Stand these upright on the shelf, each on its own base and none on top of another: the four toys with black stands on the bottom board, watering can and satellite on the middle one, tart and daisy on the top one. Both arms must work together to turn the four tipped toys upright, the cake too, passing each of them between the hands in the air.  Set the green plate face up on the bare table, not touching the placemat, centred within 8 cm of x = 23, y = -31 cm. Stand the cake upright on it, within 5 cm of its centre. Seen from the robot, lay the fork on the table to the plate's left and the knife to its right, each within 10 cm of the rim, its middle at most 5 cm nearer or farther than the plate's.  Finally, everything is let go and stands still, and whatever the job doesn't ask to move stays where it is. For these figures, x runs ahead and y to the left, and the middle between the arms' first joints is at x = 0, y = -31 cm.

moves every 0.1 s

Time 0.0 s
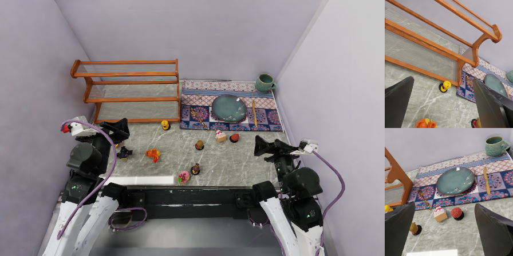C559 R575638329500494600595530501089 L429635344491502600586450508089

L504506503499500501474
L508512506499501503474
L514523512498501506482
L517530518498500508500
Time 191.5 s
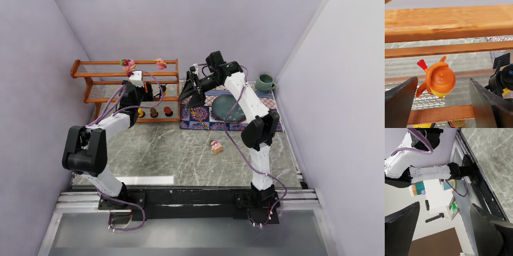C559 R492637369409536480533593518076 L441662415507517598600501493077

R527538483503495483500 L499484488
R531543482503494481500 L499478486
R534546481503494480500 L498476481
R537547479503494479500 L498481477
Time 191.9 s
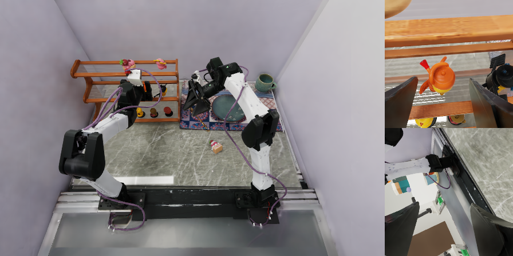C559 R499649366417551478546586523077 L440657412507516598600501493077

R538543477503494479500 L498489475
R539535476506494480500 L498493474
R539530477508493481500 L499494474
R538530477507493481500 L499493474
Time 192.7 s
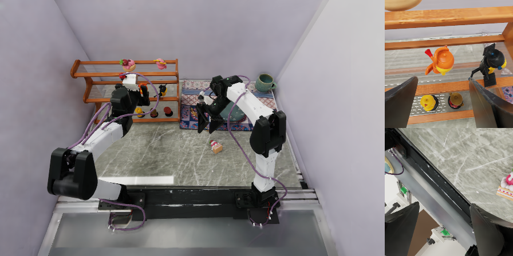C559 R517672355444579475571561534077 L439653401507515599600501492077

R534533483508492479500 L500501491
R531528484507493481500 L500501493
R531528483507492479500 L500500494
R531530482508491478500 L499499494
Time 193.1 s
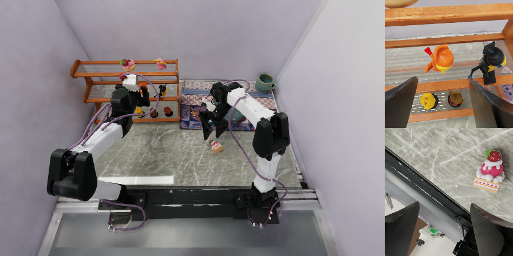C559 R525681352461589478579545541077 L440653401507516598600501492077

R526524483506492482500 L499499494
R528524483506492480500 L499499495
R528523486507492479500 L500499497
R525520486506493481500
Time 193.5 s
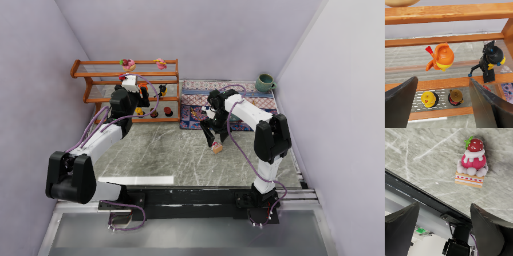C559 R531689348479596481583528548077 L439653399507516599600501493077

R524518486505493482500
R522515489505494484500
R522514488504495484500
R520511488503496485500
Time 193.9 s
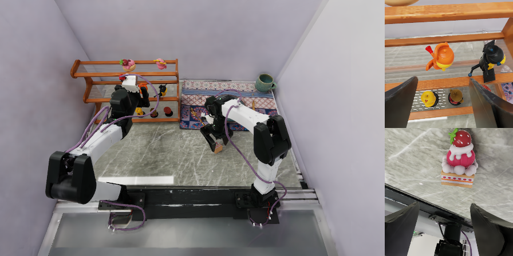C559 R535694346493598484583515554077 L439653399507516598600501493077

R518509488503496487500
R516507489502497489500
R516506488501498490500
R515505489501498490500
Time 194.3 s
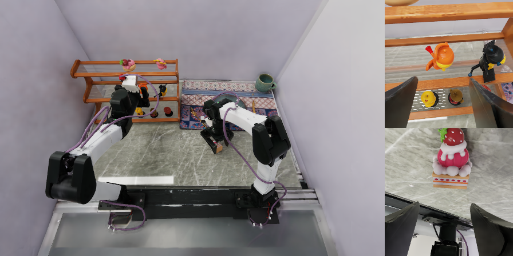C559 R537696345500599486582508557077 L439653399507516598600501493077

R515505488501498490500
R515505488501498491500
R513503489500499492500
R511500490500499494500
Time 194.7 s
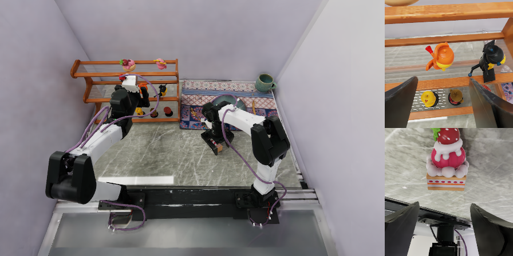C559 R539698344505599488582503558077 L439653399507516598600501493077

R509498491500499495500
R509498490499499496500
R509498490499499496500
R509498490499500496500
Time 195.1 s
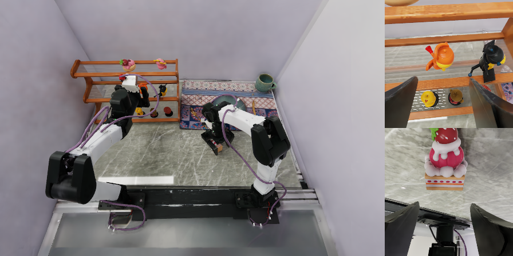C559 R540699344506599489582502558077 L439653399507516598600501493077

R508498491499500496500
R505498493499500497500
R504499494
R503500495
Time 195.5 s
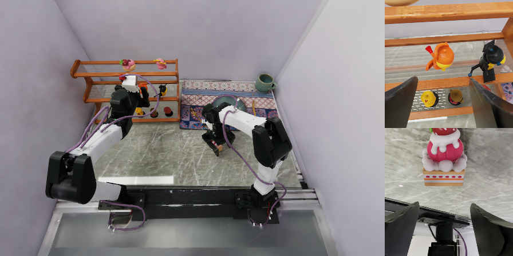C559 R541698343509599489581499558077 L439653399507516598600501493077

R503500496
R502499498
hold
hold
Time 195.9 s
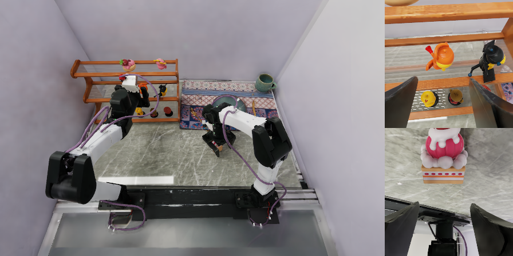C559 R542698342510599488581499558077 L439653399507516598600501493077

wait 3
R497504504499500500500
R496508507498500500500
R492515512496500500500
R490521516495501499500
R488523517495501500500
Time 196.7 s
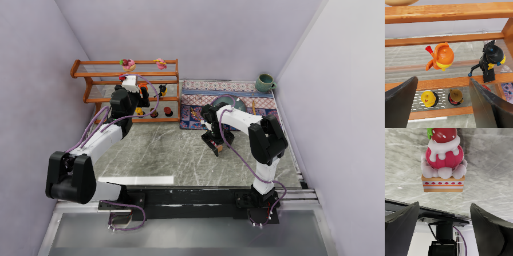C559 R540701343511598485581499558077 L439653399507516598600501493077

R490518513496500500500
R491515512
R490513513
R491514512
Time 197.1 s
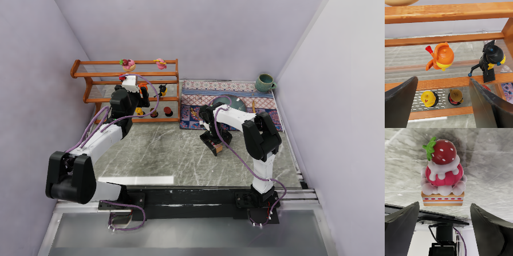C559 R540704345513598483581499558077 L439653399507516598600501493077

R490516512498500502500
R490515512
R489516513500500503500
R490516512500500503500
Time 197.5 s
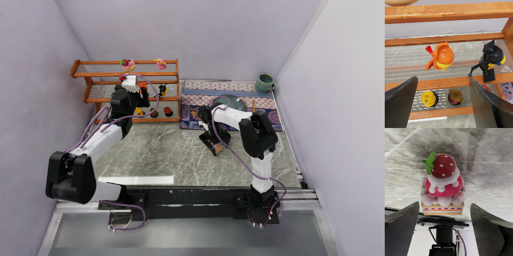C559 R539706346514597482581499558077 L439653399507516598600501493077

R491514511500500503500
R491512511500500503500
R492510510500500503500
R492508509500500503500
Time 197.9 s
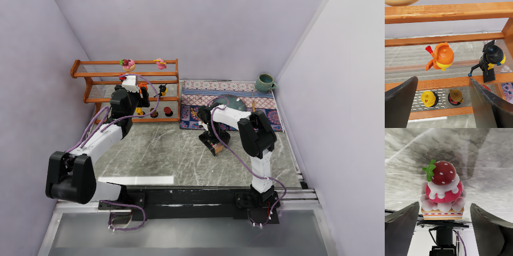C559 R538707347514597482581499558077 L439653399507516598600501493077

R493509509
R493509509
R494508507
R496505504
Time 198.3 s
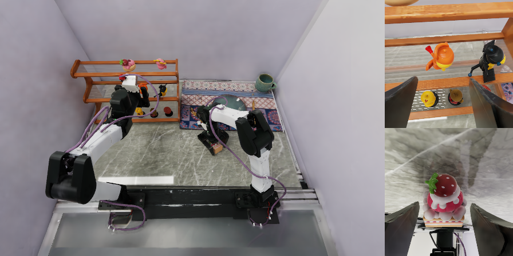C559 R537709348513598482582500558077 L439653399507516598600501493077

R498501502
R500500502
hold
hold
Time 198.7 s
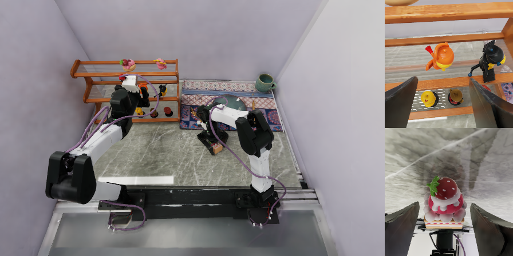C559 R536709349511598482581502558077 L439653399507516598600501493077

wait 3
R502494496
R505487493
R509475486
R514463480
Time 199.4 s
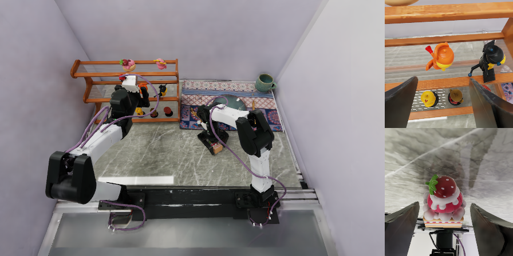C559 R537709349511598482581502558077 L439653399507516598600501493077

R516458477
R517460476
R514474480
R512487483497500497500
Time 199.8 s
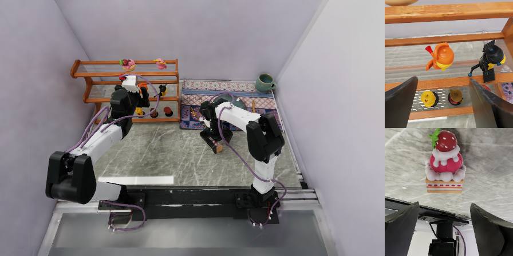C559 R539698346509598485581501558077 L439653399507516598600501493077

R510494486497500497500
R509495488497500498500
R508494488498500498500
R508494489
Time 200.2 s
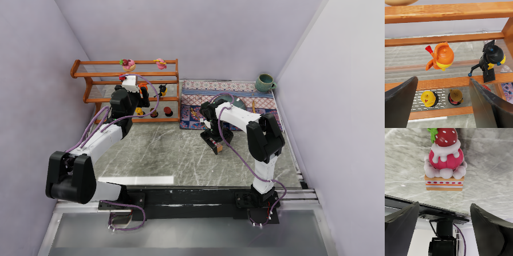C559 R539698345510598483581502558077 L439653399507516598600501493077

R507494491
R504494495
R501496498
hold
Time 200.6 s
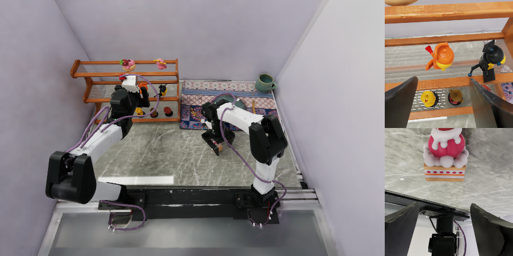C559 R541696343511598482581502558077 L439653399507516598600501493077

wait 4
R500502500
R500503500
R499503500
R499503501
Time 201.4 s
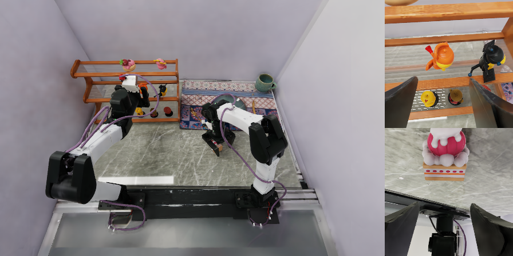C559 R541697342511598481581502558077 L439653399507516598600501493077

R498502502
R498502502
R498502502
R498502502
R498502502
R498502502
R498502502
R499501502
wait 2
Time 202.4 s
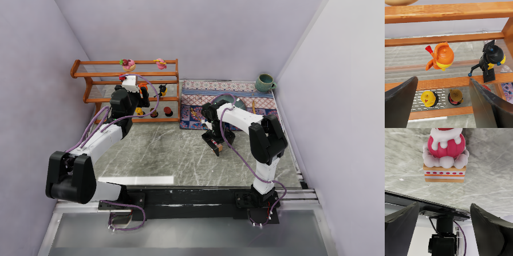C559 R541697342511598482581502558077 L439653399507516598600501493077

hold
R498505503
R497510505
R494517510
R493523512
R492524514
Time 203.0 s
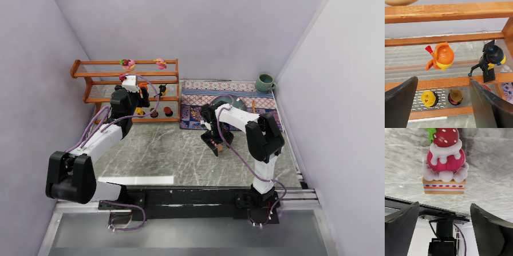C559 R540700343511598482581502558077 L439653399507516598600501493077

R492516513
R492511513
R492508514
R492509513
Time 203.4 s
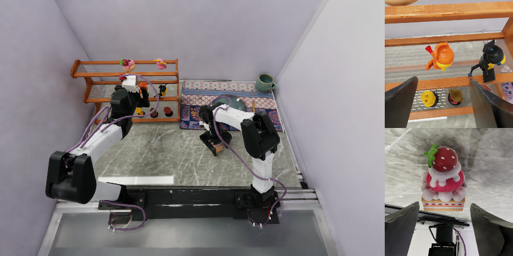C559 R539705345511598481581502558077 L439653399507516598600501493077

R493510512
R494510511
R494509511
R493508511
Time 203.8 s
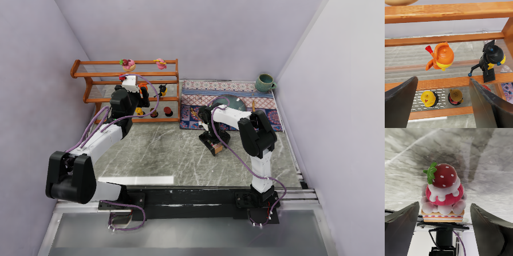C559 R538708347511598481581502558077 L439653399507516598600501493077

R494506510
R495504508
R496502507
R496501506
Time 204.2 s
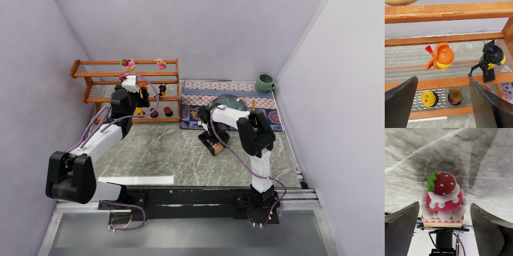C559 R538709348511598481581502558077 L439653399507516598600501493077

R497501506
R497501506
R498501505
R499501502
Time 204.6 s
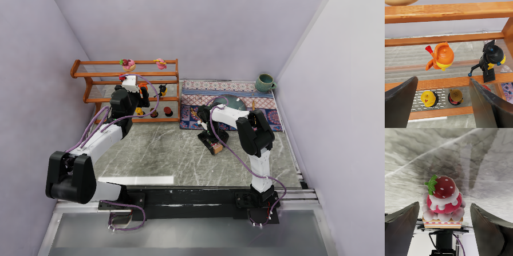C559 R537709349511598482581502558077 L439653399507516598600501493077

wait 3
R502494497
R505488494
R509475488
R514463481
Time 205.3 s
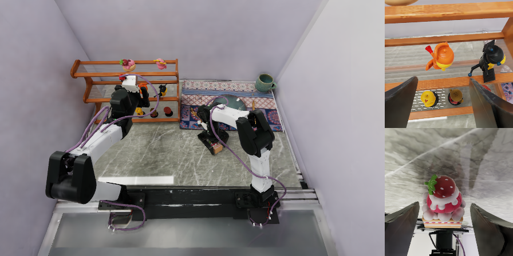C559 R537708349511598482581502558077 L439653399507516598600501493077

R516458478
R517460477
R515474480497499499500
R513487483496499498500
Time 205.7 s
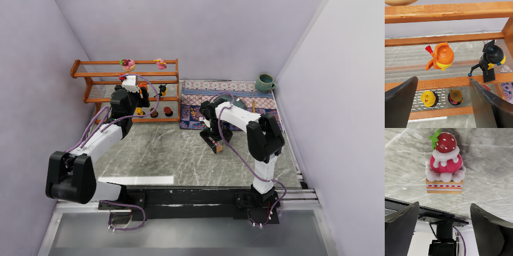C559 R538698346509599486581501558077 L439653399507516598600501493077

R511494485496500497500
R510495487496500498500
R509495489497500498500
R509495489497499499500
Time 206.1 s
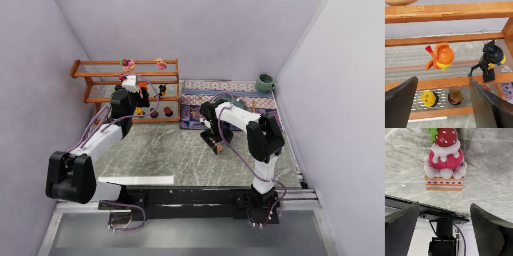C559 R539698345510598483581502558077 L439653399507516598600501493077

R507495491
R505494495
R502496499
hold
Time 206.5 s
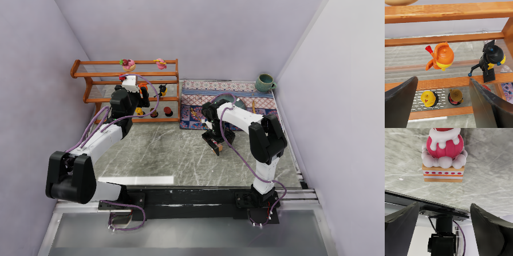C559 R541697343511598482581502558077 L439653399507516598600501493077

hold
hold
hold
R499502499
R498502498
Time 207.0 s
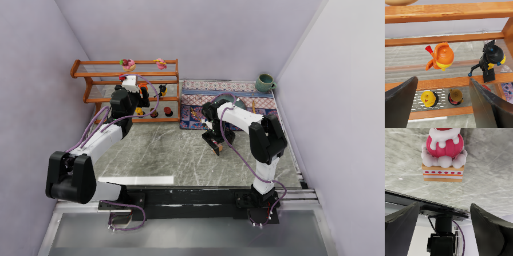C559 R541697343511598482581502559077 L439653399507516598600501493077

R498502499
R498501500
R498501501
R497501501
R497501501
R498501500
R498501501
R498501501
R498501501
R498501501
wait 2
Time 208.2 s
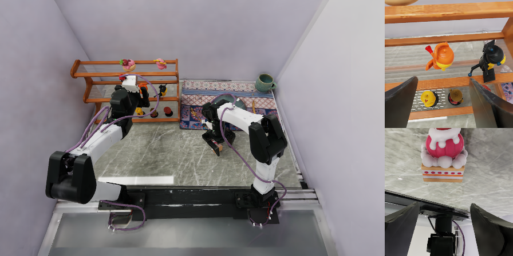C559 R542697342511598482581502559077 L439653399507516598600501493077

hold
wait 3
R498505502
R497509505
R494517509
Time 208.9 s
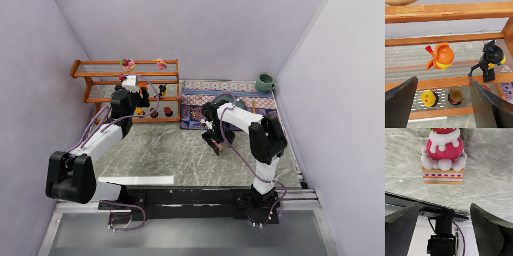C559 R541697343510598483581502559077 L439653399507516598600501493077

R492522511
R491525512
R492519511
R492514512
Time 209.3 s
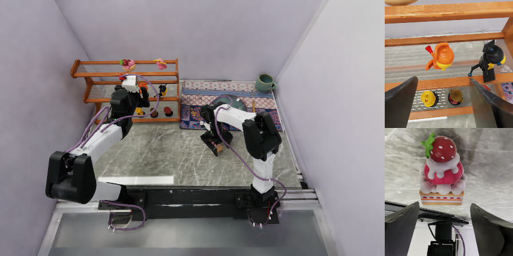C559 R540704345512597481581502558077 L439653399507516598600501493077

R491511513
R491511513501501500500
R492512511
R493512510
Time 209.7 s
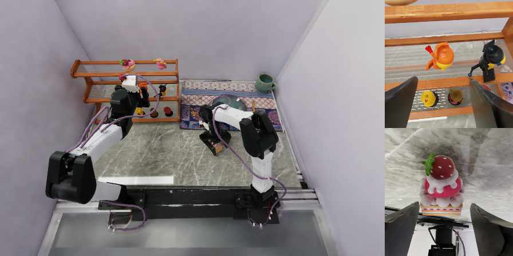C559 R539706347511598481582502558077 L439653399507516598600501493077

R493511509
R492510510
R493508509
R494506507
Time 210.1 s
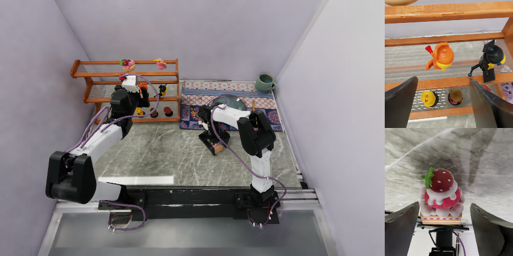C559 R538708348511598481582502558077 L439653399507516598600501493077

R495504505
R495504505
R496503505
R496503505
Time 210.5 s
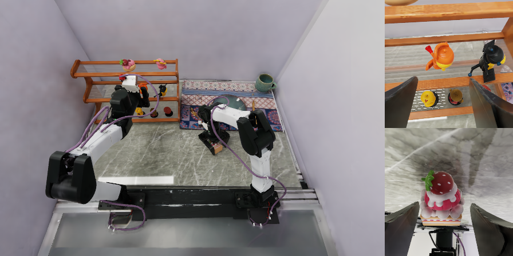C559 R538709348511598481582502557077 L439653399507516598600501493077

R496503504
R498502501
hold
hold
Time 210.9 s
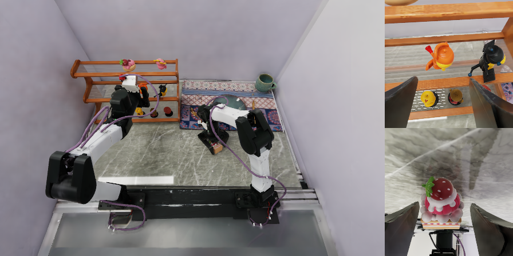C559 R537709349511598481582502557077 L439653399507516598600501493077

hold
R502494497
R504487494
R509475487
R514463481
R516458478
R517460477
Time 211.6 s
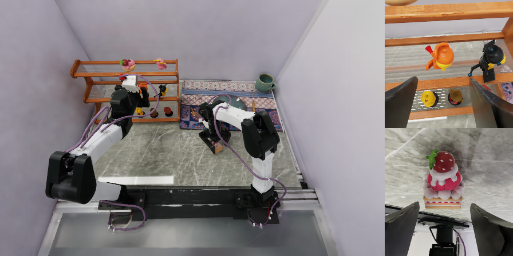C559 R538703348510598483582502558077 L439653399507516598600501493077

R515474481497500499500
R513487483496500498500
R511494486495500498500
R510495489496500498500
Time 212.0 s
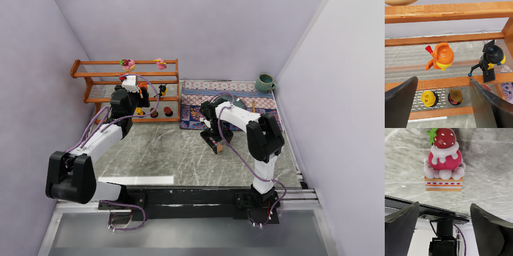C559 R539698346510598484582501558077 L439653399507516598600501493077

R509495490497500498500
R509495491497500499500
R507495492
R505495494
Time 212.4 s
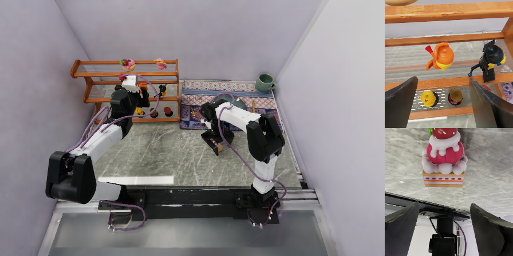C559 R541698343512597481582502558077 L439653399507516598600501493077

R502496497
R501498499
hold
hold
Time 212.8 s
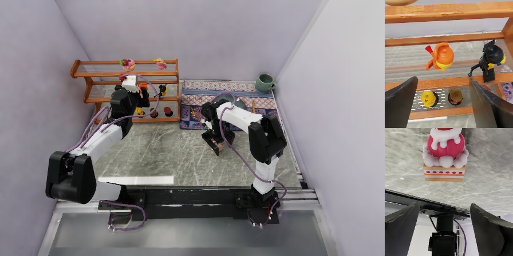C559 R541696342511598481582502558077 L439653399507516598600501493077

hold
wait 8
R500502500
hold
hold
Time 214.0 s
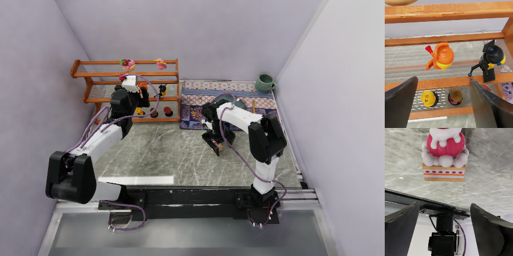C559 R541697342511597480581502558077 L439653399507516598600501493077

hold
R499501502
R499501502
hold
hold
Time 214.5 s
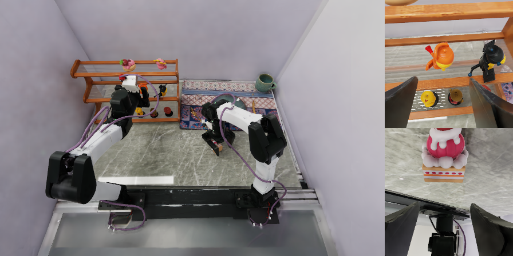C559 R541697342511598481581502558077 L439653399507516598600501493077

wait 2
R498505503
R496509505
R494517509
R492522512
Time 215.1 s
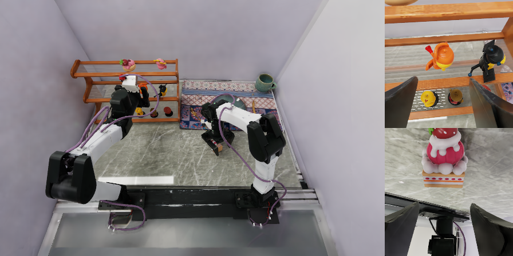C559 R541699343511598481581502558077 L439653399507516598600501493077

R491524513
R492517512
R491512513
R491508513503500501500
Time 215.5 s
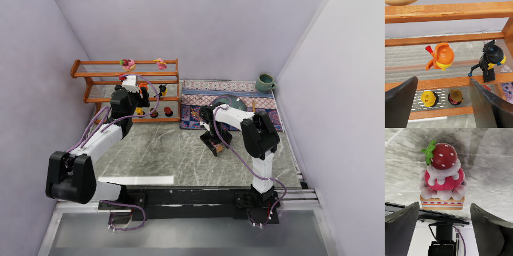C559 R540705345512597479581502558077 L439653399507516598600501493077

R491509513
R492510511
R493509510
R493509510
